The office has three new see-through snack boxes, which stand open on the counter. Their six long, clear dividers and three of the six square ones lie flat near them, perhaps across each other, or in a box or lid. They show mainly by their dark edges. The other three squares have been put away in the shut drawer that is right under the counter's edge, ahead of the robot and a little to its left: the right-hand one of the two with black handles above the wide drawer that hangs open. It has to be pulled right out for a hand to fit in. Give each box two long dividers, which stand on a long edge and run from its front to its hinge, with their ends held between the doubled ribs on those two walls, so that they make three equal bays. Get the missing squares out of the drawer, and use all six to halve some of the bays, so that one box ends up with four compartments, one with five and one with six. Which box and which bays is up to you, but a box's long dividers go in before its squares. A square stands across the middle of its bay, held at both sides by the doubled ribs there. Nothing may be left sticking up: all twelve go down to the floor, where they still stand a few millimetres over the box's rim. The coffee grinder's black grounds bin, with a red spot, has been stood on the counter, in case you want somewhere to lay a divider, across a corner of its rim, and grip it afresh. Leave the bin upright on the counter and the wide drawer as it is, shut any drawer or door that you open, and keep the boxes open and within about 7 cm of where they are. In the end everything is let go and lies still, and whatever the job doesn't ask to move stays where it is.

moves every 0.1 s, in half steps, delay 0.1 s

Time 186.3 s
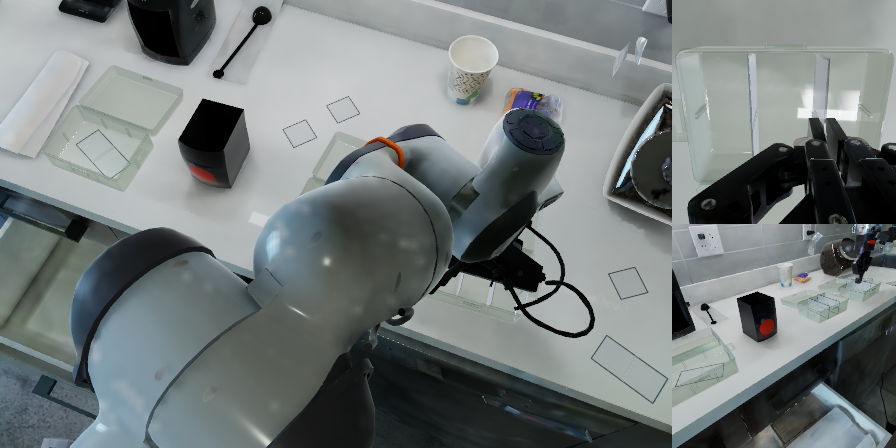C563 R553727346500600499405500532005e482600272

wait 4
R499502498
R499506498
R499512498
R499518498
R500522500
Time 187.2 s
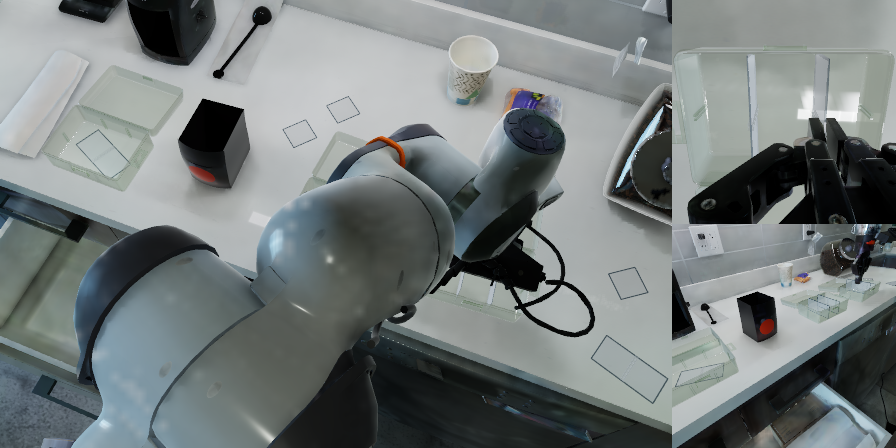C563 R553728346499600498405500532005e483600273

R501522502
R501520502
R501518502
R501514502
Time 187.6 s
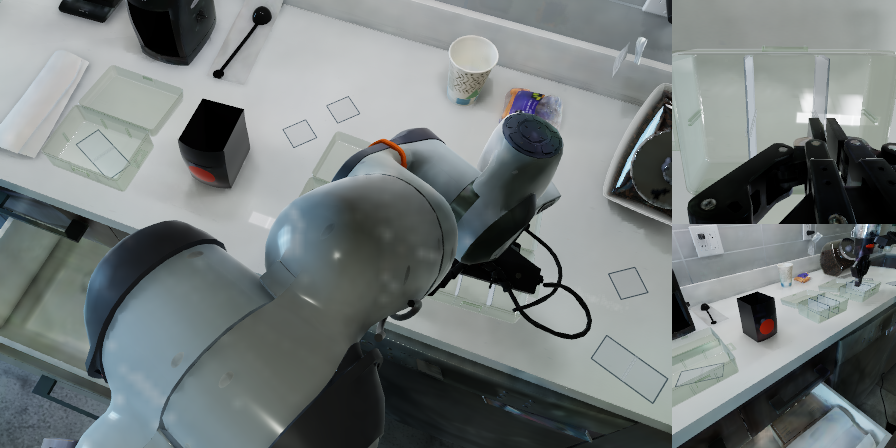C563 R553731346499600498405499532005e484601274

R501512502
R501508502
R501506502
R501504502
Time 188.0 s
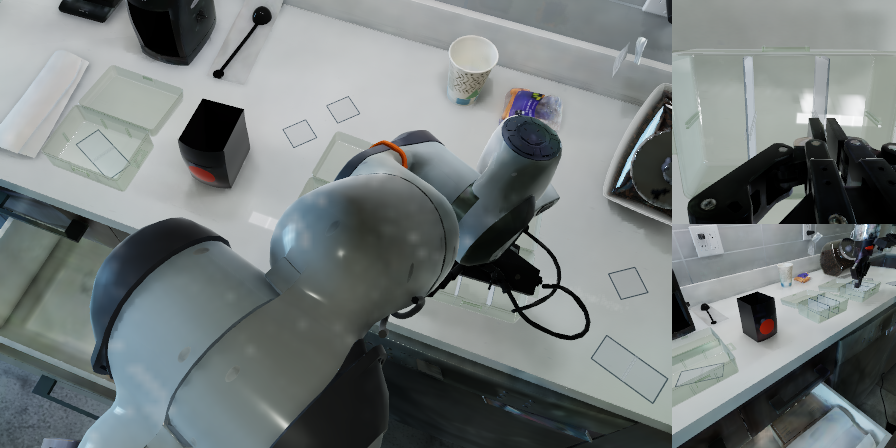C563 R553731346499600498405499532005e484601275

R501504502
hold
R499504498
R497504497
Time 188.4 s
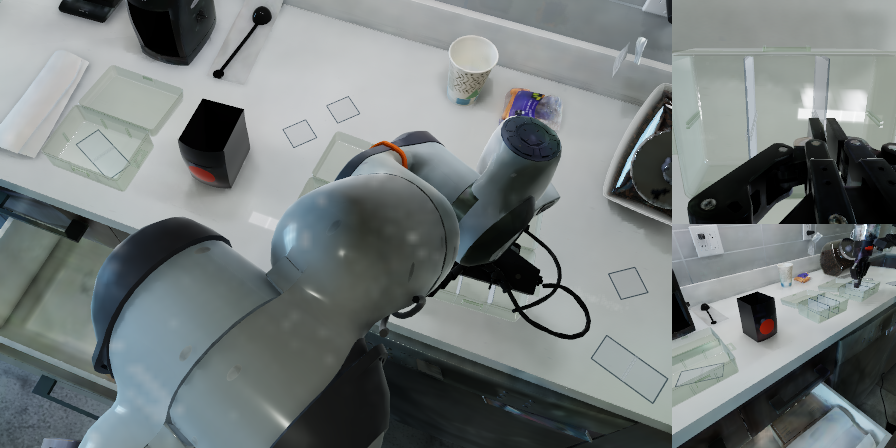C563 R553732347499600499405500532005e484601275

R496502495
R496502495
R496502495
R496502495
R496502495
R496502495
R496502495500502500518
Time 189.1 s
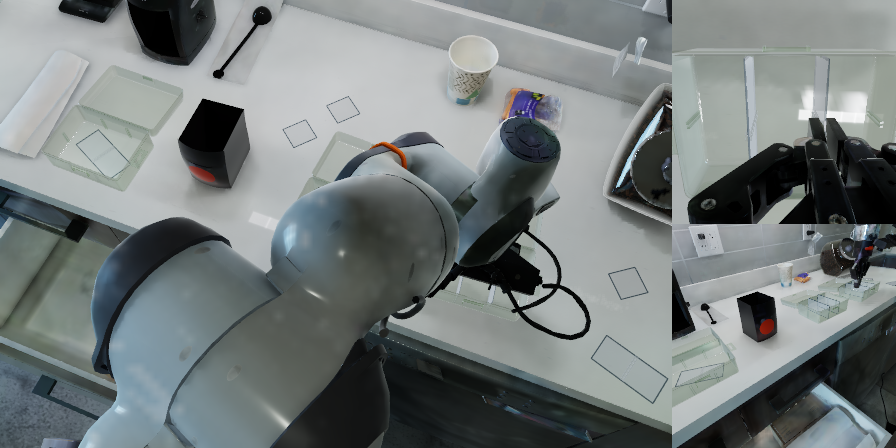C563 R554732347500600499405500532005e484601275

R496502495498502501518
R496502495498502501516
R503494503500500500507
R505490509
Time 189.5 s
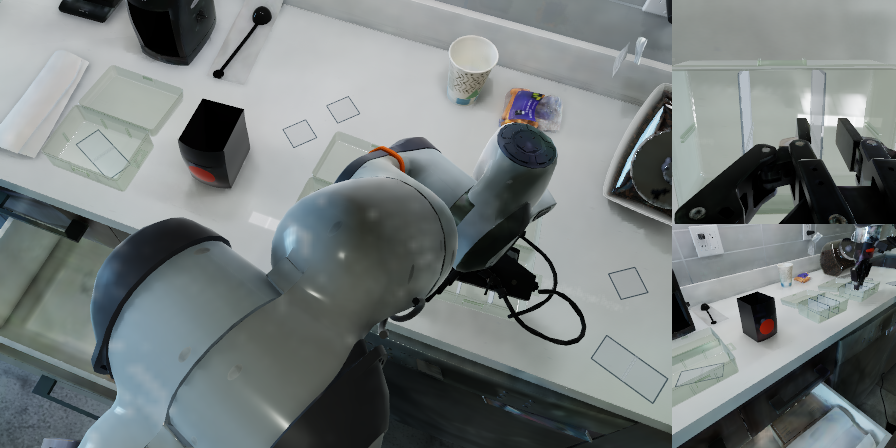C563 R552733345499600498405500532022e484601274

R506488510
R505488509
R505490506
R504492505
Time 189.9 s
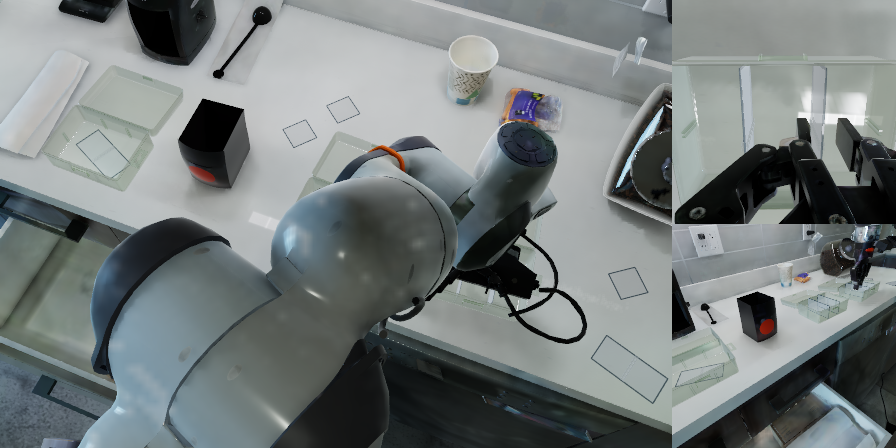C563 R553733346500600499405500532022e484601275

R500496500
hold
R496472498
R496446498
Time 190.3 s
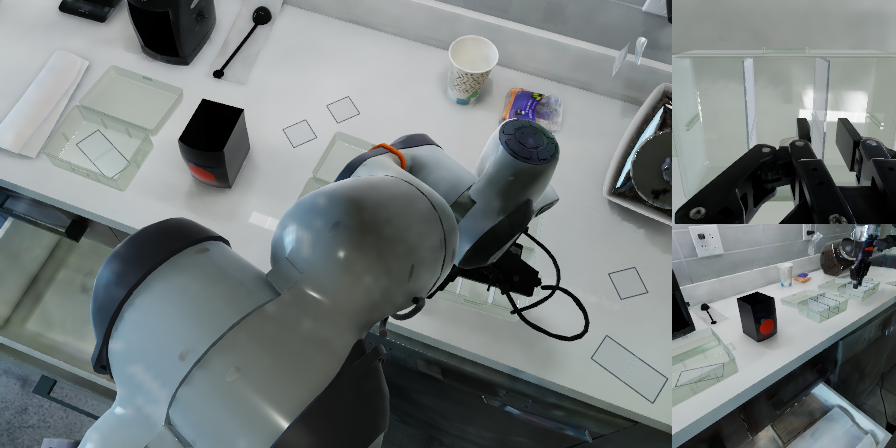C563 R553732346500600499405500532022e483601274

R465420509498486501500
R435404520498472501500
R393404533500452500500
R366410541500436500500
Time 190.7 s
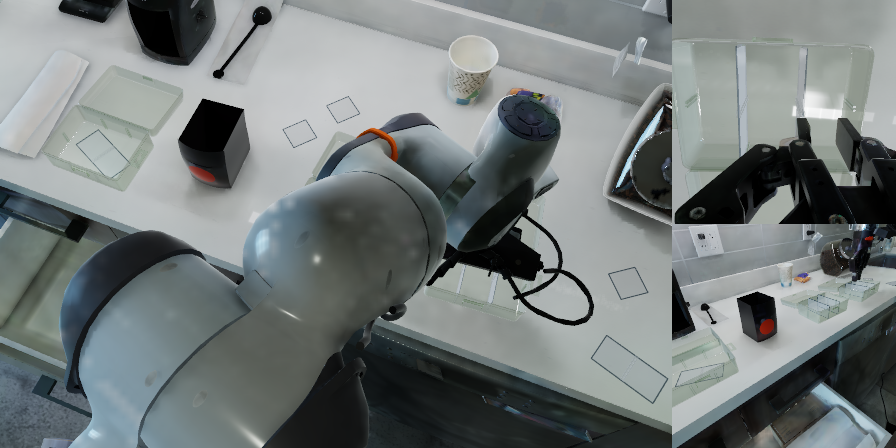C563 R547720350500600499403500523022e478599270

R348422542500428500500
R340432539498424501500
R339444538498422501500
R339452538498422501500
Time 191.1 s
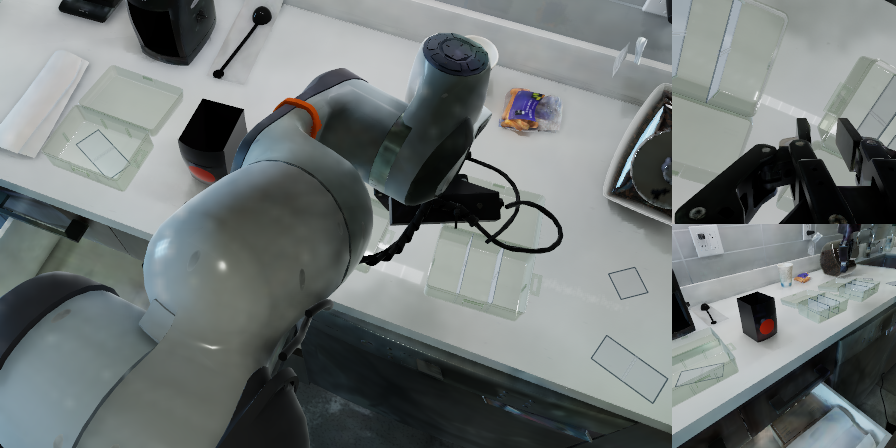C563 R524708360501600499401500487022e469596264

R340464539500420500500
R339474540501418502500
R340486542500418503500
R340494542500418503500
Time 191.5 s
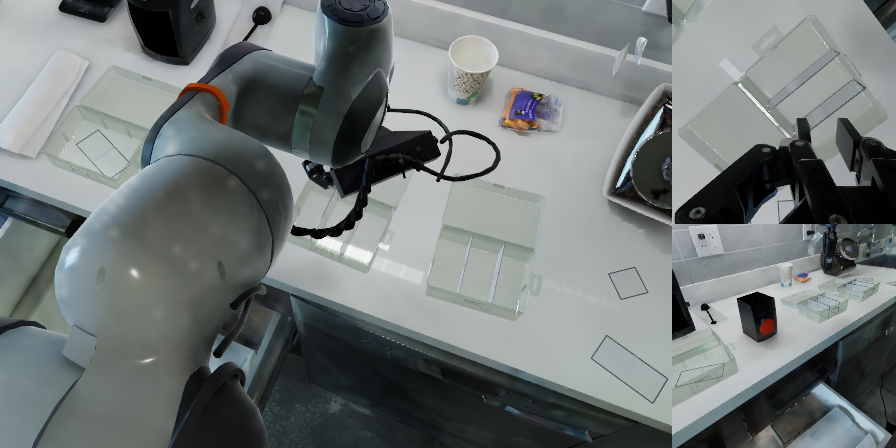C563 R499702368502600500414501450022e463596261

R341500546498418501500
R342502551498418501500
R343502558498416504500
R344504565498416504500
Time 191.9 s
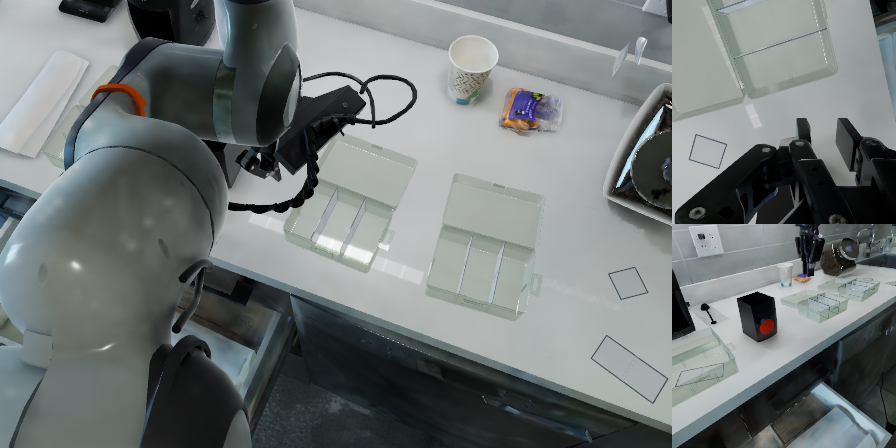C563 R474701374502600501441502420022e461596262

R345506569495416504500
R344508573495416504500
R346510576496416501500
R347512578496416501500
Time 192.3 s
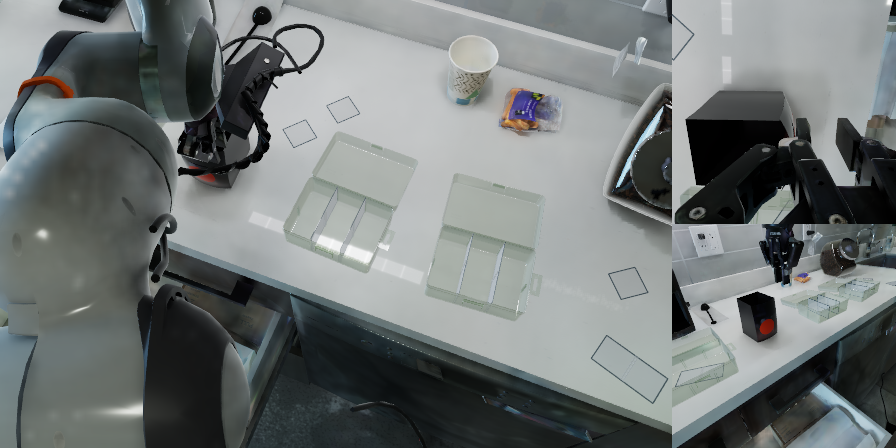C563 R448700382501600502478502403022e460597269

R347518578494416500500
R347524581494416500500
R349542582496418501500
R350556581496420501500
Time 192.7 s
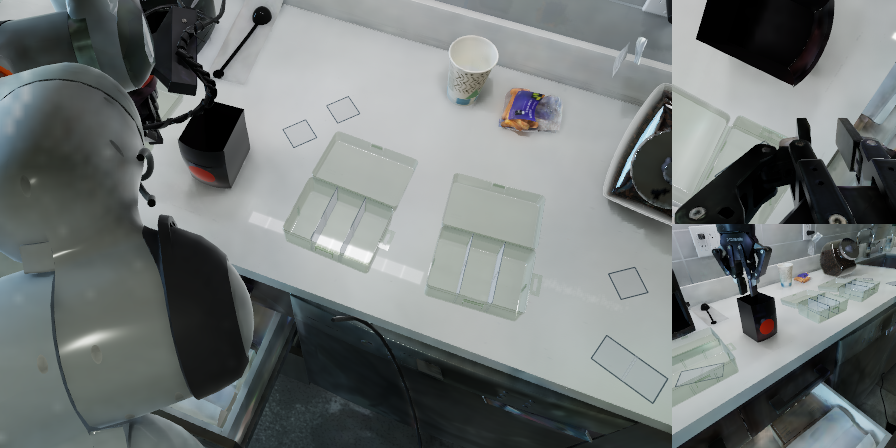C563 R425701391501600503518502402022e459601281

R356580578496424501500
R360596577494426500500
R378604570494436500500
R395604565496444501500
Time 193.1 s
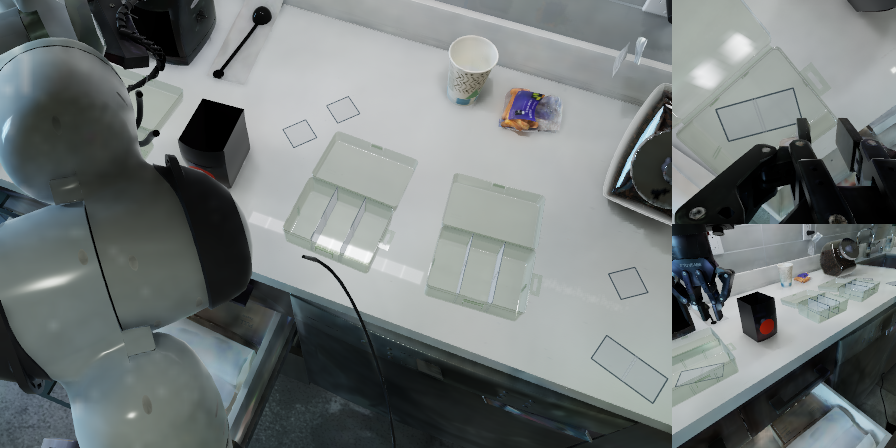C563 R404711399500600502552502414022e457609296

R423588554496458501500
R445572546498468501500
R467548535500478500500
R481530524500486500500
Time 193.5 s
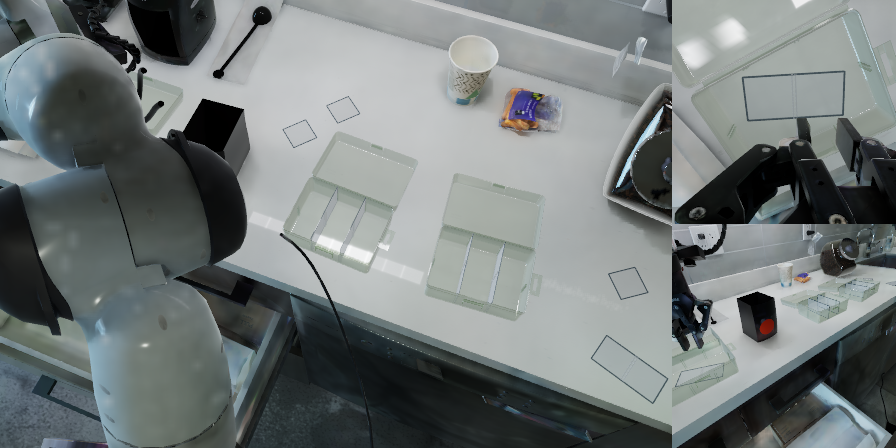C563 R394722404499600500565501424022e455617307

R489518518500490500500
R493514514502492499500
R495514510500492497500
R495516507500492497500
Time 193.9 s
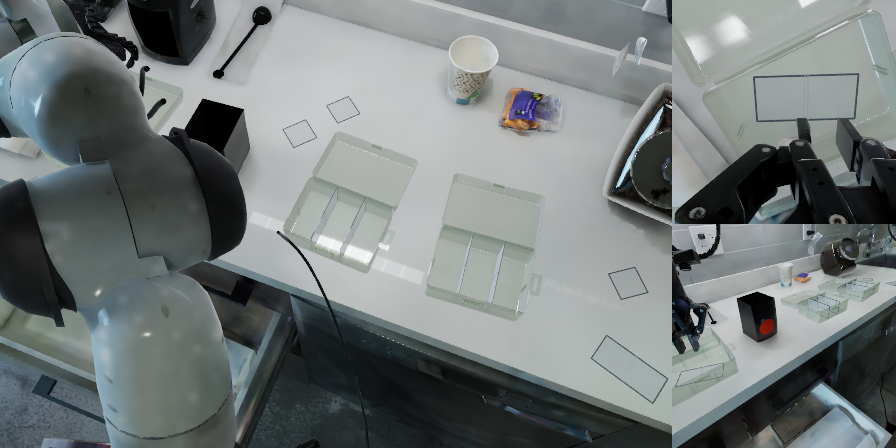C563 R394722405499600501566501425022e455619309

R495516504499494498500
R498514504
R501508504
R504502505
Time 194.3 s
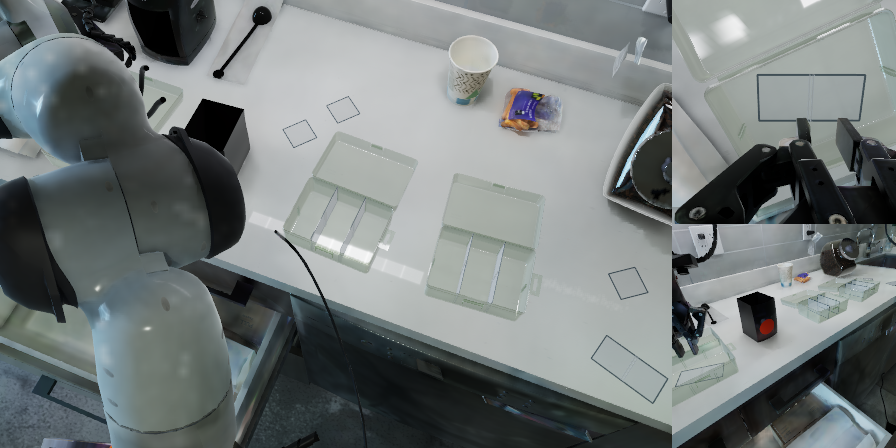C563 R393724406499600500568501427022e454620310

R504498502
R503496497
R502496496
R502498496
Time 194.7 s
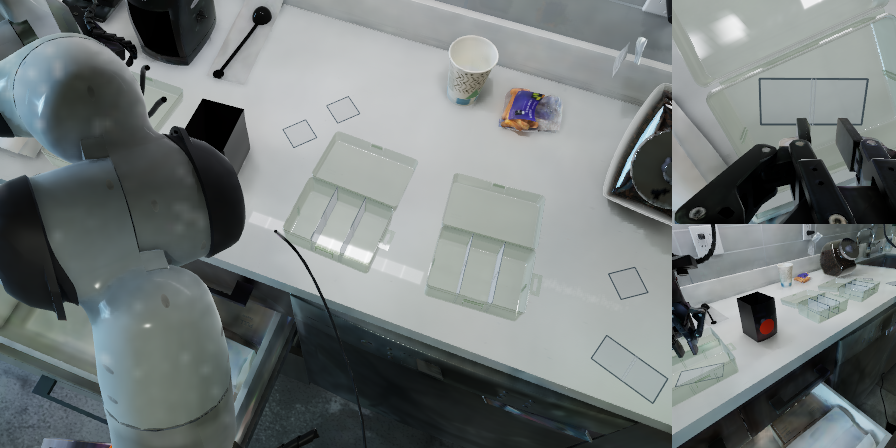C563 R393724406499600500568500427022e454621311

R502498496
R503498497
R503498497
R503498497
R500498497
R500498497
R503518497
R504538499
R503552497
R500564500
R494568505
R492570507
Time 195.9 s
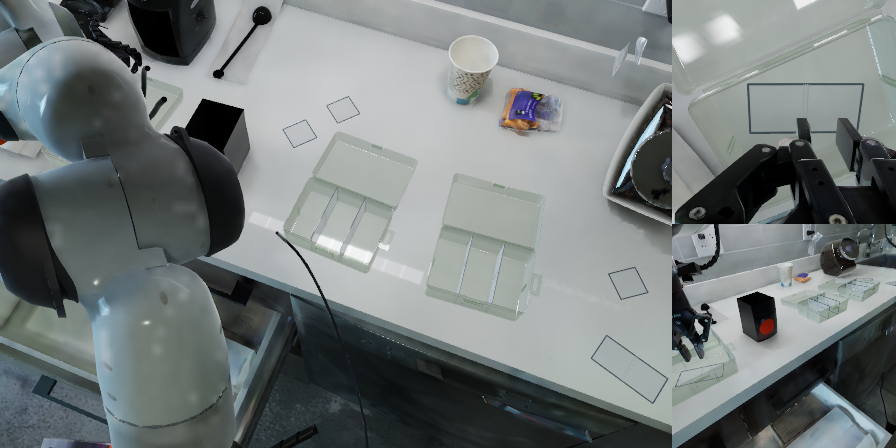C563 R395730405501600498568498427022e454622312

R490564506
R490558506
R490546506505502503500
R490538506505502503500
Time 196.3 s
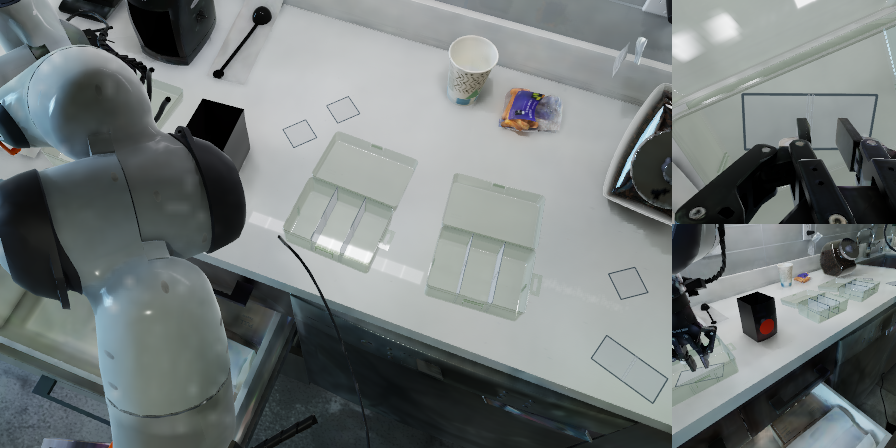C563 R395738405501600498569498428022e453624314

R490526506505504503500
R490520506505504503500
R490516506505504503500
R491514505505504503500
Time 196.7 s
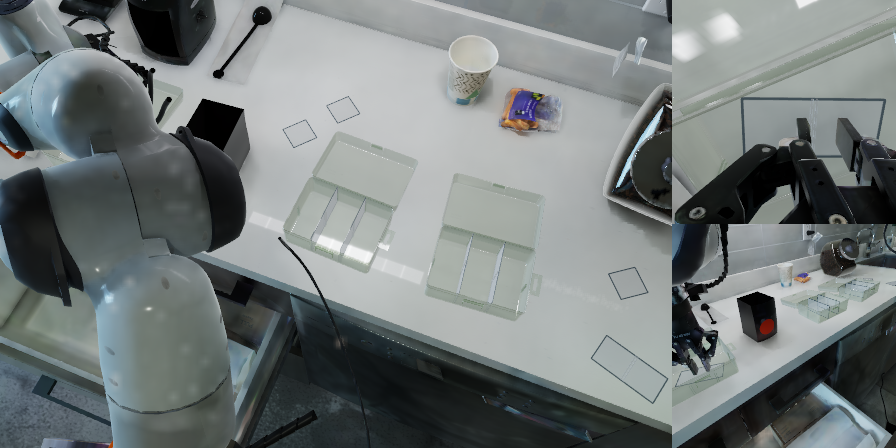C563 R395739405501600499569498428022e453625315

R491514505505504503500
R491514505504504502500
R494514502
R494510502
R497506503
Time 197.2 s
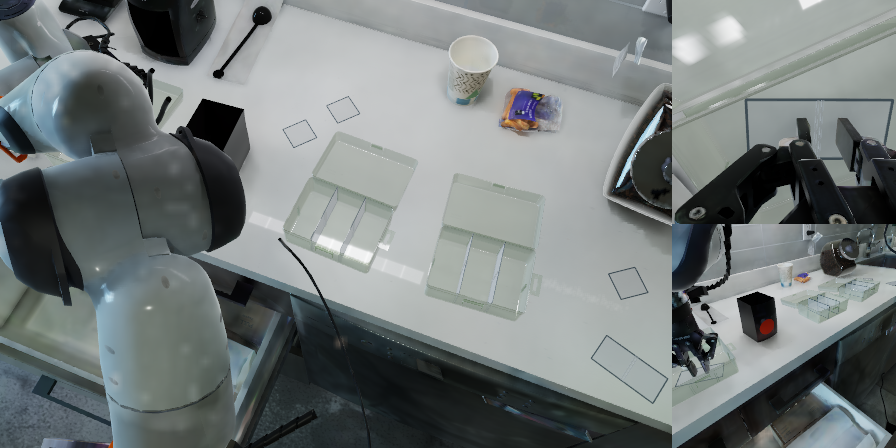C563 R394741406500600500568500427022e453625315

hold
R498502501498500501478
R500502500498500501478
R500502500498500501482
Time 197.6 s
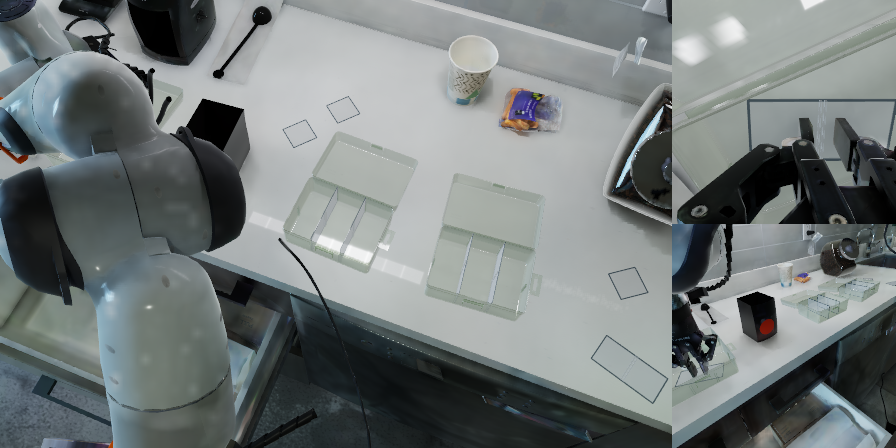C563 R394741406500600501568501426010e453626315

R500502497498500501490
R500502497498500501495
R500502497498500501495
R500502497498500501495
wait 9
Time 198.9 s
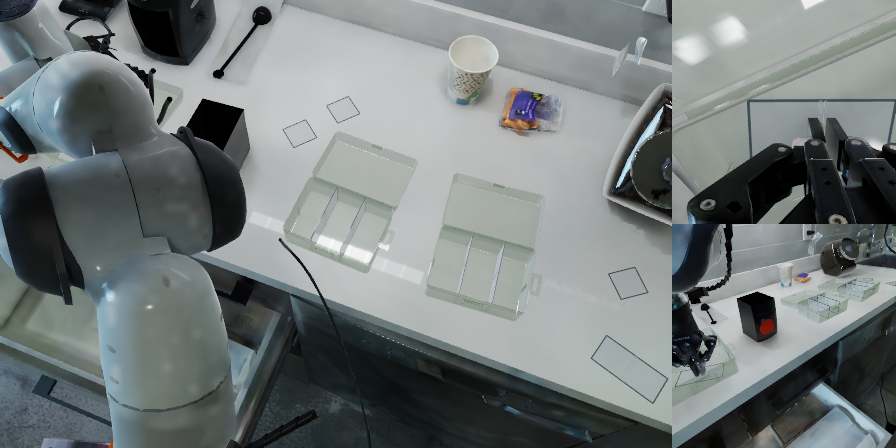C563 R394741406500600500567501426005e453626315

hold
R499478498
R499456498
R499432498
R502408499
R504388499
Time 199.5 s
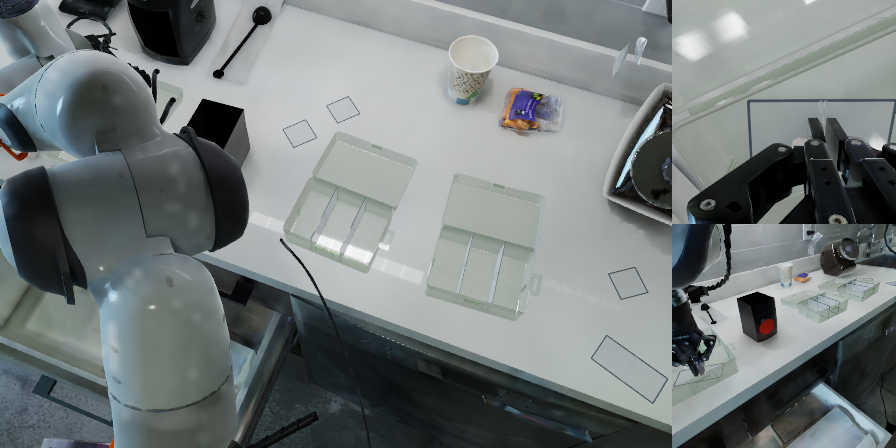C563 R393738406498600500567501426005e454625314

R506376500
R513364497
R520358493
R558348484502504496495
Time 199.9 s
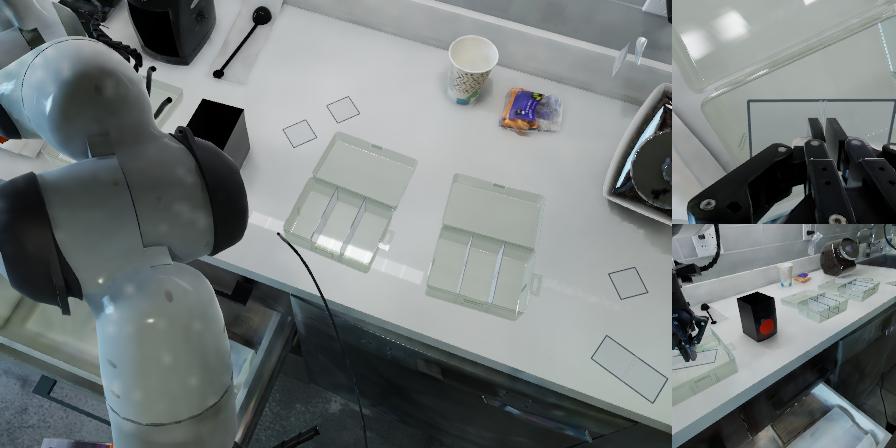C563 R393724406498600500567501426005e455620310

R594342474502510496495
R637364462502518496495
R666390447500522494495
R680430435502522493495
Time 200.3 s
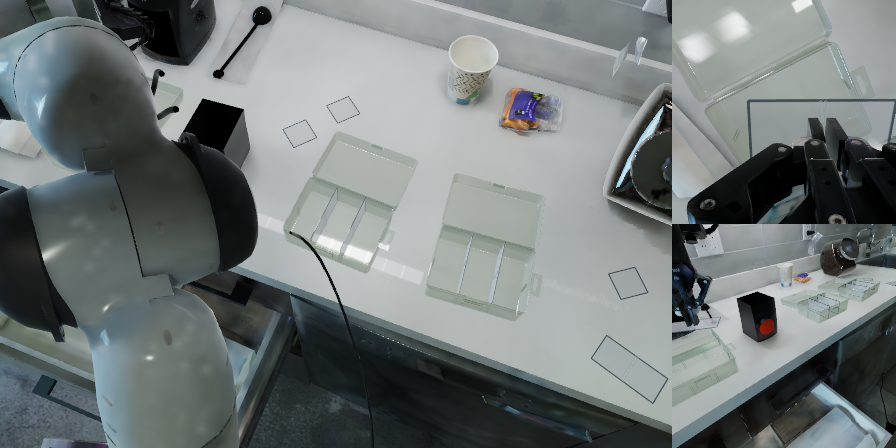C563 R408706406496600500561502420005e459612301

R682456428502524493495
R655478434502520493495
R627490445505516493495
R576504460506510495495
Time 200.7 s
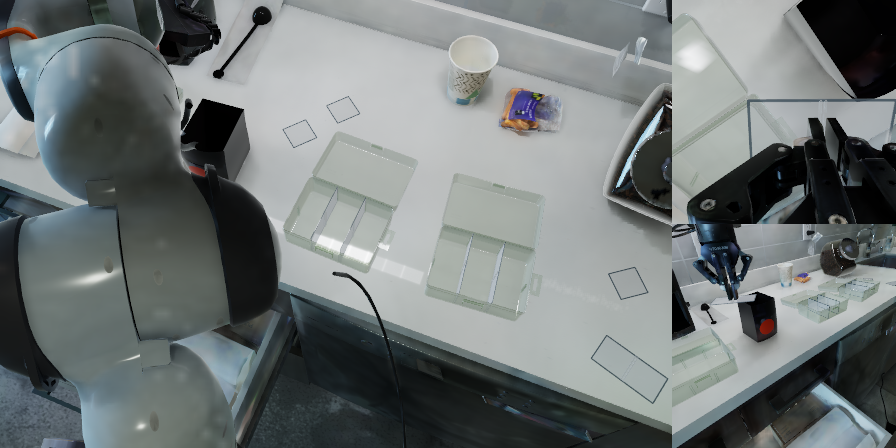C563 R433705398498600497551499414005e464605291

R537516473507504496495
R511512485507500496495
R502504490506500498495
R503492497507500496495
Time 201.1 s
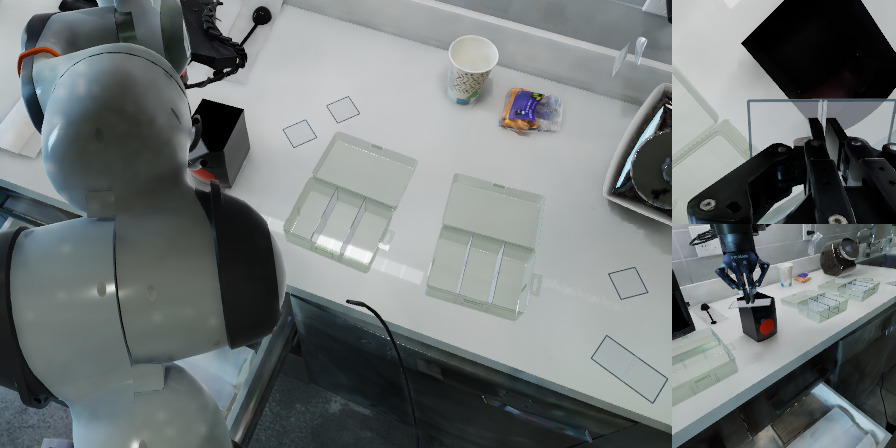C563 R438711395498600497549498413005e464603288

R503488503507500496495
R503490503507500496495
R504492502506500498495
R504492502506500498495
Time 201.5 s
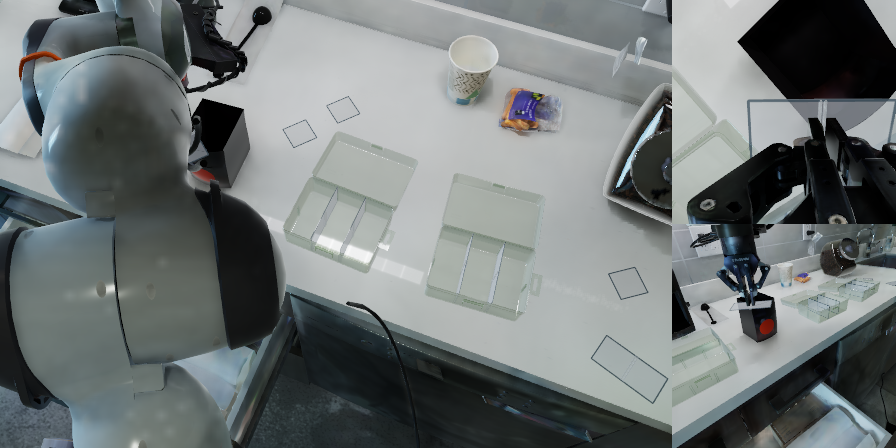C563 R438711395498600498549499413005e464603288

R503492500506500498495
R503492500506500498495
R503492500506500498495
R503492500506500498495
R503492500
R503492500
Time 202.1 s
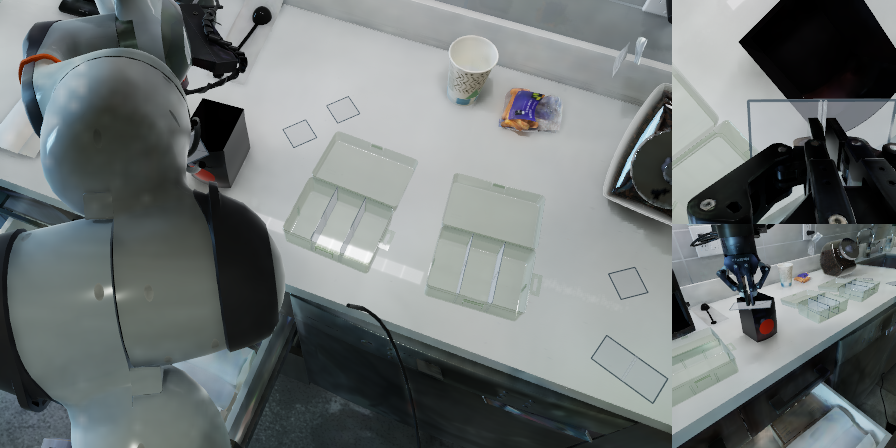C563 R438711395498600500549500413005e464603287

R502492499
R502492499
R502492499
R502492499
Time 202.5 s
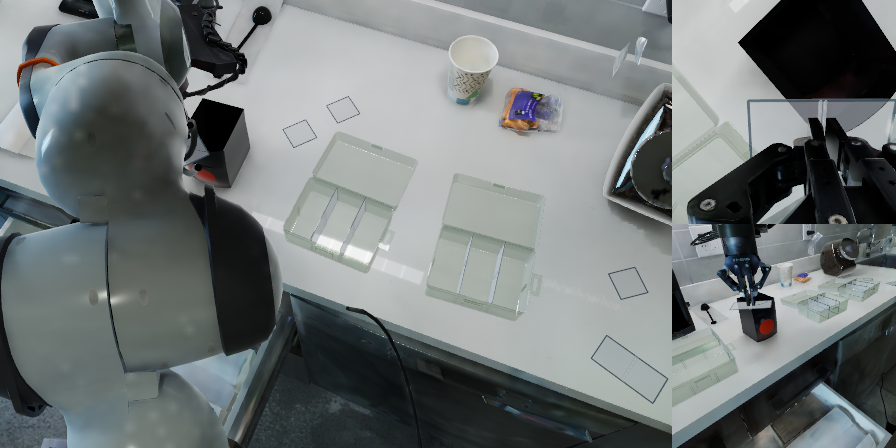C563 R438711395499600500549501413005e464603286

R500492500
R500492500
R500494500
hold
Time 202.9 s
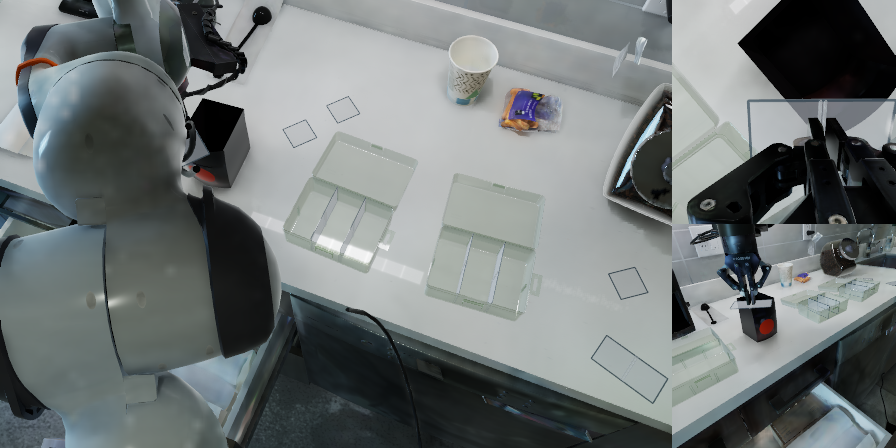C563 R438710395499600501549501413005e464602286

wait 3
R500502500
R500506500
R500506500499500498517
R500506500499500498517
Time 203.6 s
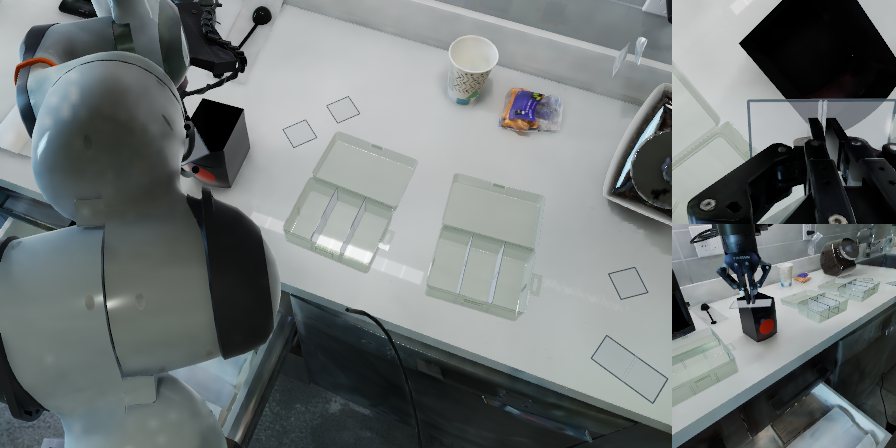C563 R438710395499600501549501413007e464602286

R500506500499500498515
R500504500499500498507
R500504500
R501504502
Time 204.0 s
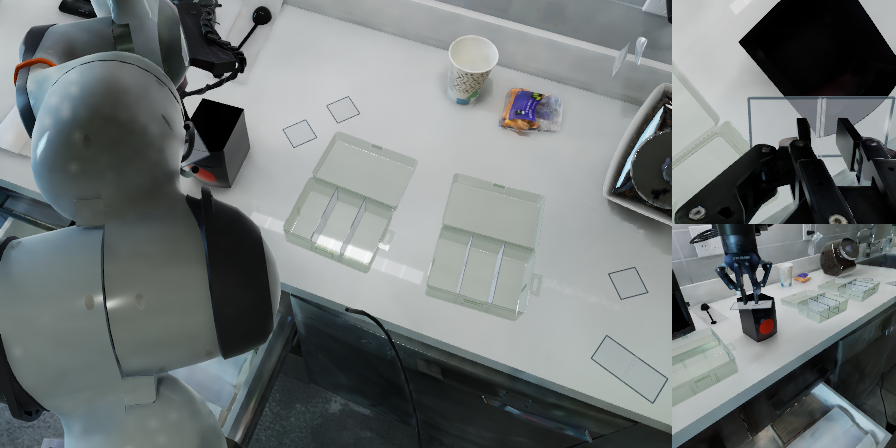C563 R438710395500600501549501413023e463602286

R501504502
R500504503
R500504503
R497504503
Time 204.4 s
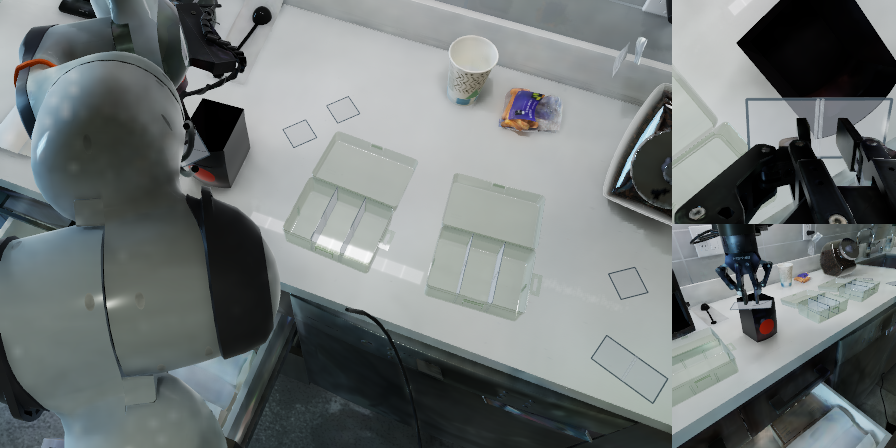C563 R438711395500600501549500413023e463602286

R497502503
R497484503501510502500
R498466504501520502500
R498462504501558502500
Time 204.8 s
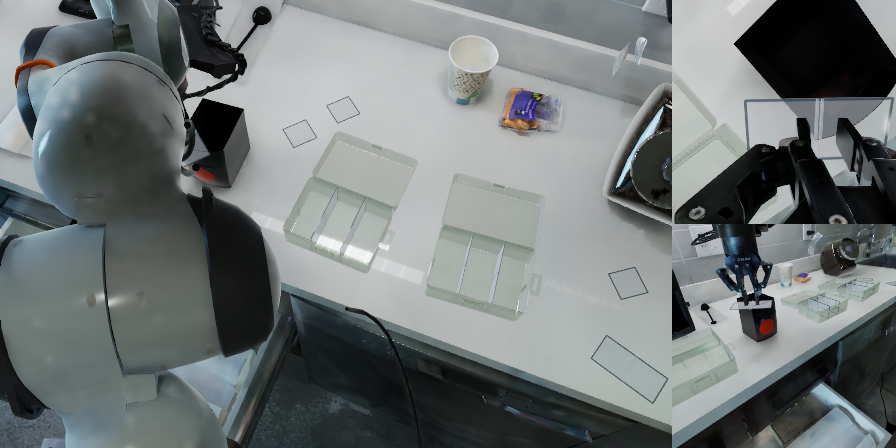C563 R438711395500600500546500411023e463602286

R498462501501594502500
R499468498501620502500
R498472494500632503500
R496474493500636503500
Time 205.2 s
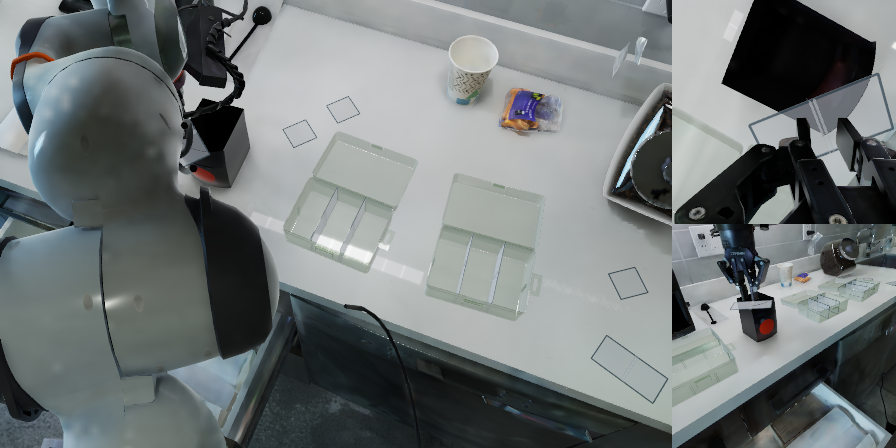C563 R438708396502600501494501400023e463602286

R495474494500638503500
R495474494504640502508
R493474492507638499508
R482480486524602479505
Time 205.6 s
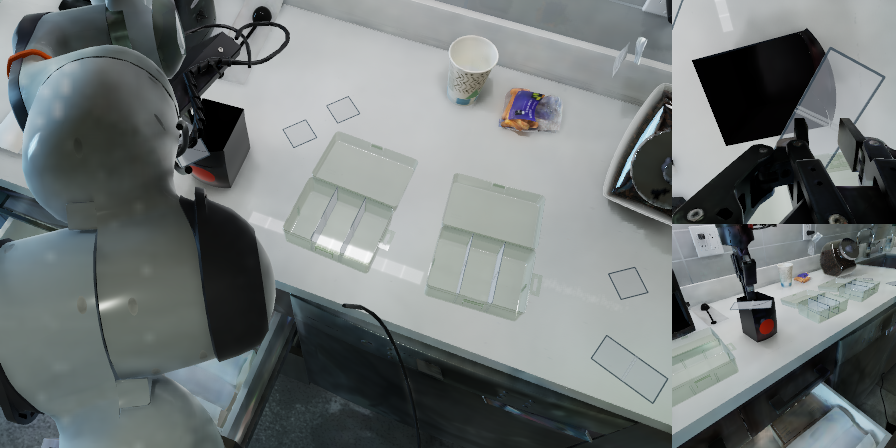C563 R438706397503600501430502429031e462602285

R477484480538564456500
R468492472548530437500
R460496466553512430500
R461500465553504427500
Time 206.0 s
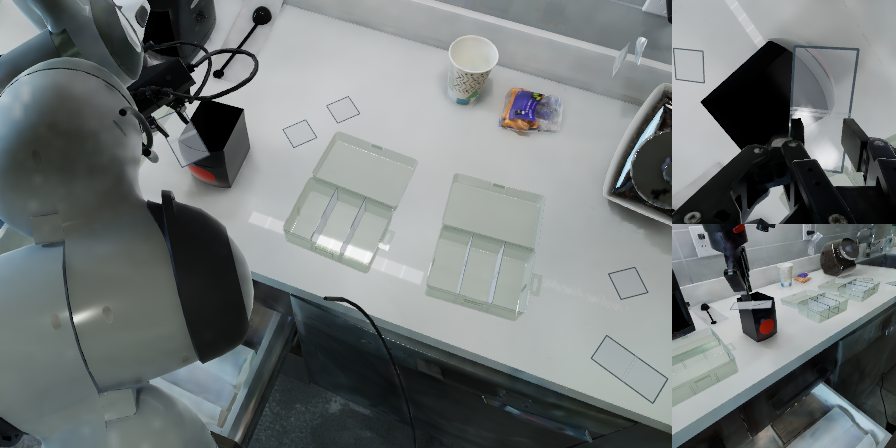C563 R434705396533593515420537453030e458601282

R467500468553500427500
R480504475549500425500
R484510482549500425500
R491522492546500425500
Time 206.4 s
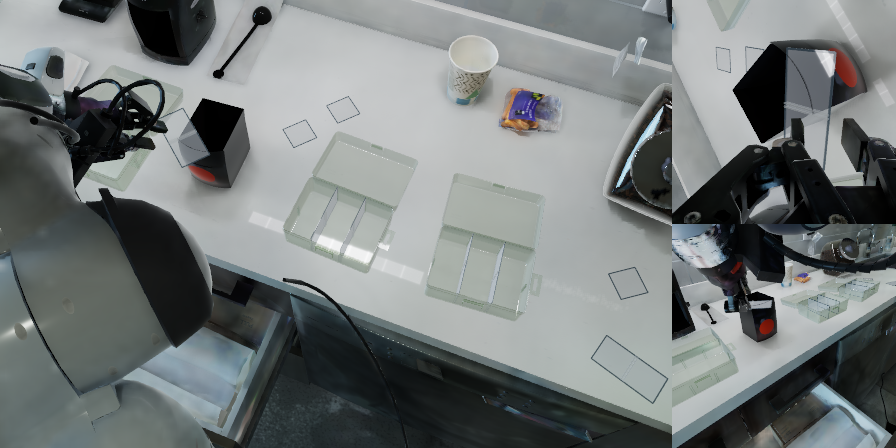C563 R430705391567564538444577468030e451603284

R496534501546500425500
R497540505542500426500
R495542510540500428500
R493538514534502441500
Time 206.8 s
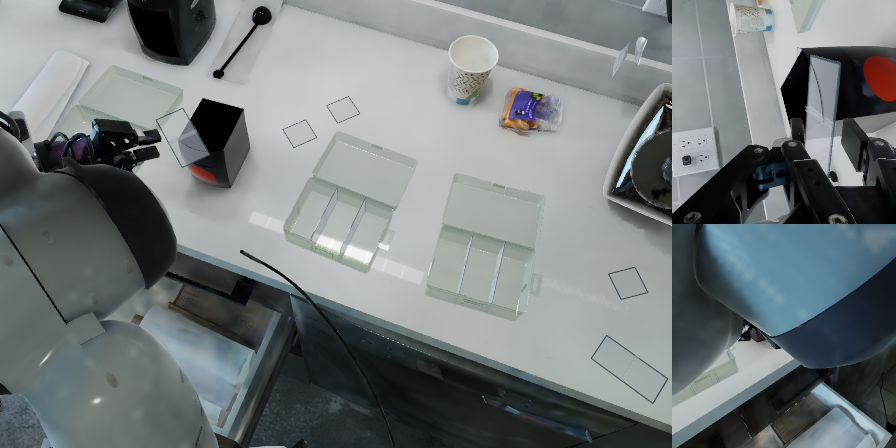C563 R431707390584522550480597489030e441611295

R493532514526502454500
R496520514516504473500
R499508511507504486500
R499498508502504496500
